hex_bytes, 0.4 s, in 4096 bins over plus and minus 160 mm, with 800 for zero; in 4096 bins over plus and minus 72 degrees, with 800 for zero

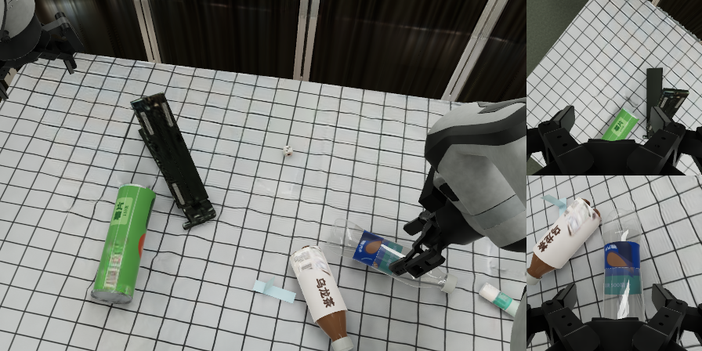R 228 782 321, -48 88 -3, 43 27 86, 85. L -309 535 467, -12 97 21, 87 0 49, 85. Camera 864, 0 86 51, 100 0 0

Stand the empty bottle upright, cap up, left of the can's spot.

7FC801941800800800000800800800800800800000
